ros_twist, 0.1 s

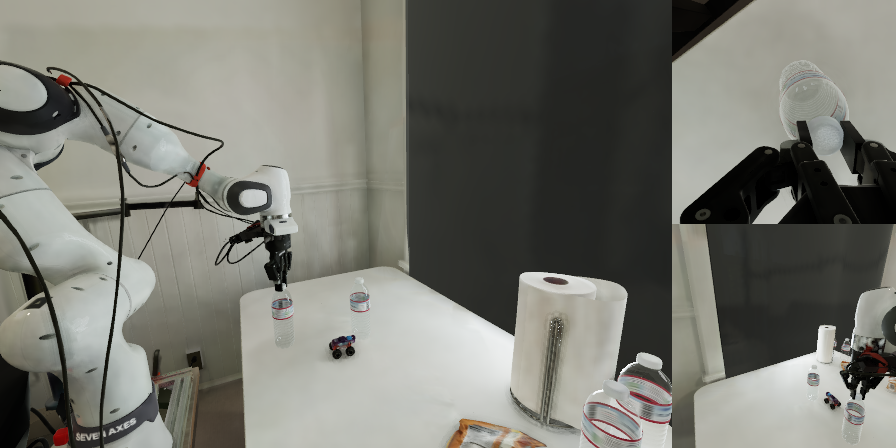R 350 206 208, -3 1 -100, 60 80 -1, 28. Camera 228 -561 533, 37 91 -19, 92 -38 -5

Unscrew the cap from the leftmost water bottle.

twist: {linear: {x: 0.001, y: 0.001, z: -0.018}, angular: {x: 0.00, y: 0.00, z: 0.00}}
gripper: {position: 0.000}
